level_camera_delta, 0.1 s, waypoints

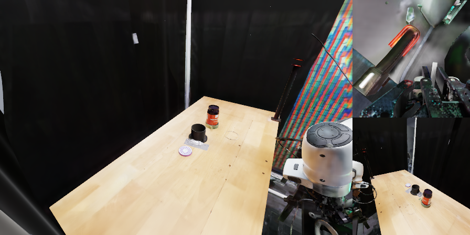R 467 494 245, 42 91 0, 4 -2 -100, 16. Camera 498, 0 50 86, 100 0 0

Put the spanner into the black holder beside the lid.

R498512497498500500499
